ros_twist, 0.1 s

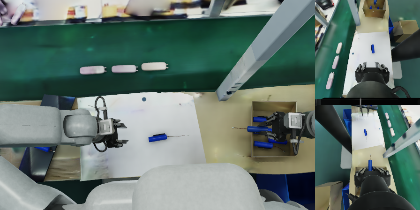R 229 -337 135, 4 35 -94, 100 -7 2, 19. L 237 111 87, 3 -39 -92, -100 -9 0, 45. Camera 113 7 1321, 18 -1 -98, -4 -100 0

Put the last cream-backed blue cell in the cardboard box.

right_twist: {linear: {x: -0.003, y: -0.246, z: 0.006}, angular: {x: -0.16, y: 0.09, z: -0.03}}
right_gripper: {position: 0.000}
left_twist: {linear: {x: -0.027, y: -0.224, z: -0.032}, angular: {x: 0.04, y: -0.01, z: -0.02}}
left_gripper: {position: 0.045}
